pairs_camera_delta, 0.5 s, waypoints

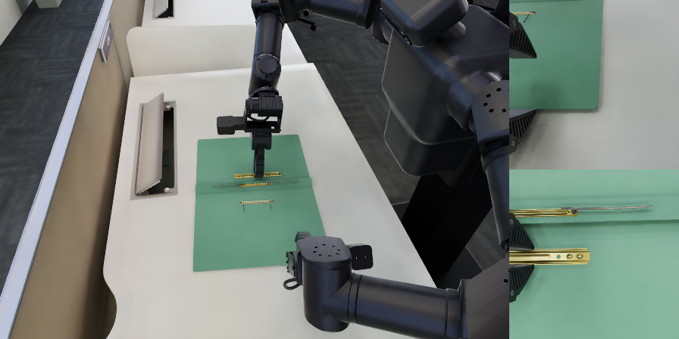R 11 8 1161, -4 72 70, -8 -70 71, 16. L 117 210 937, -7 8 99, 6 100 -8, 54. Camera 833, 0 -71 -70

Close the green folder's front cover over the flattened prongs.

R: position x=+1 y=+1 z=+1 rotation rx=+0.0 ry=+0.0 rz=-0.1 grip=-7 | L: position x=+0 y=+2 z=+3 rotation rx=-16.9 ry=+1.7 rz=-1.2 grip=+1
